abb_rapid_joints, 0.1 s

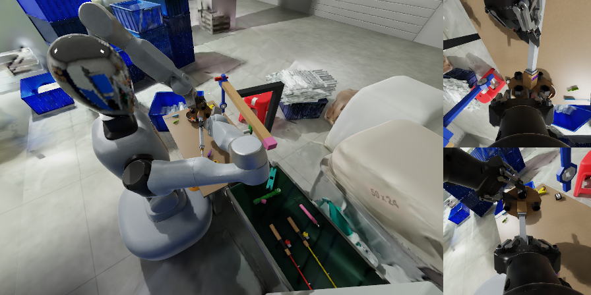R joints -136 -61 93 114 127 -20 1, 354 173 576, -1 77 -64, 82 -35 -44, 18. L joints 74 76 -43 -131 -57 29 29, 416 270 630, 45 33 -83, -87 37 -32, 41. Camera 75 -585 1304, 32 57 -76, 87 -49 0
T_ROB_R: MoveAbsJ [-136.1,-61.3,92.6,113.9,127.2,-19.9,0.9], vmax, fine, tool0;
T_ROB_R: g_MoveTo 18.0;
T_ROB_L: MoveAbsJ [74.3,76.2,-43.0,-131.2,-57.4,28.7,28.7], vmax, fine, tool0;
T_ROB_L: g_MoveTo 41.2;

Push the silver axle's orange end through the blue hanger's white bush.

T_ROB_R: g_MoveTo 0.0;
T_ROB_L: MoveAbsJ [72.7,76.4,-43.6,-131.4,-57.8,28.4,30.1], vmax, fine, tool0;
T_ROB_L: g_MoveTo 42.1;
